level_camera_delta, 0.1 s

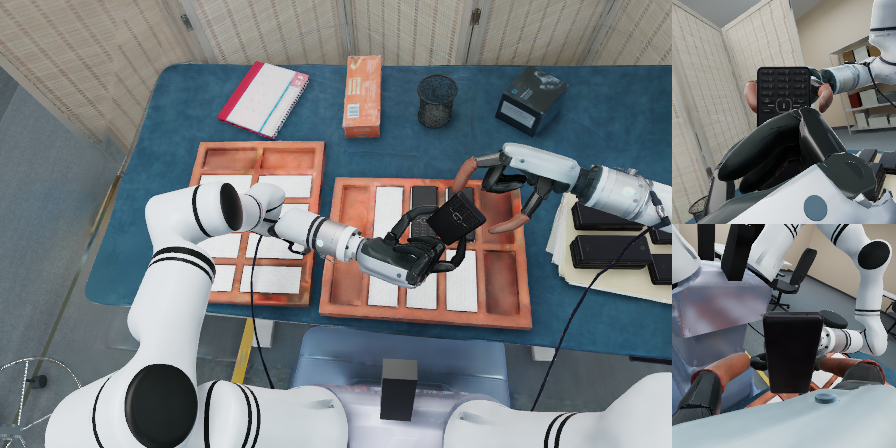R 136 576 297, -80 22 -55, -60 -29 75, 65, tips -6 81 134, -13 139 147, -18 83 83, -33 84 73, -48 86 62. L 95 606 287, 79 -24 56, 61 29 -74, 54, tips 11 86 127, 27 131 147, 33 80 94, 46 78 77, 62 74 66. Camera 889, -11 89 44, 99 12 0

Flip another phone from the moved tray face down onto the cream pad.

R494498495499499501508t500501499i500499500 L505495499501501499479t500500500
